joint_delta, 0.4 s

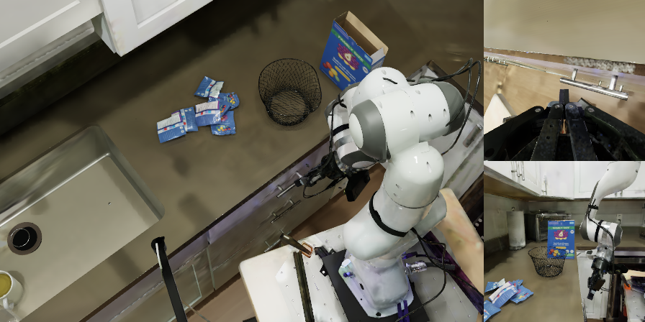R joints 7 4 -11 -168 92 137 -119, 283 90 -50, 17 65 -74, 49 -71 -51, 1. Camera -312 486 1575, 40 -15 -90, -34 -94 0

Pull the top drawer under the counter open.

R506598505564551482449499
